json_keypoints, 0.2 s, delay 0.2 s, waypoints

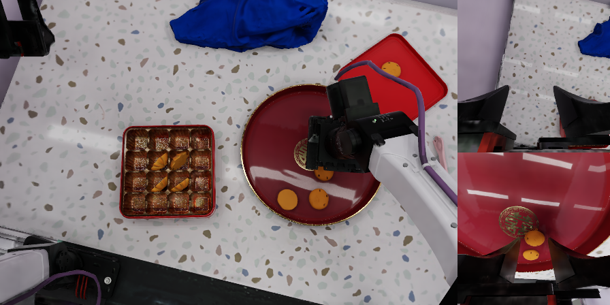R 319 -153 27, 17 3 -98, 15 -99 0, 57. L 370 416 219, 68 15 -71, 22 -98 0, 89. Camera 145 19 735, 21 4 -98, 22 -97 1
{"right": {"points": [298.6, -156.0, 145.2, 313.3, -114.7, 26.9, 325.2, -191.2, 27.0]}, "left": {"points": [288.5, 398.3, 305.2, 382.4, 362.9, 219.7, 358.6, 469.5, 219.2]}}

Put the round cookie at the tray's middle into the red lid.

{"right": {"points": [298.0, -156.8, 129.8, 311.0, -119.2, 11.3, 321.3, -188.6, 11.2]}, "left": {"points": [288.7, 397.3, 305.2, 382.8, 362.5, 219.7, 358.7, 469.0, 219.6]}}
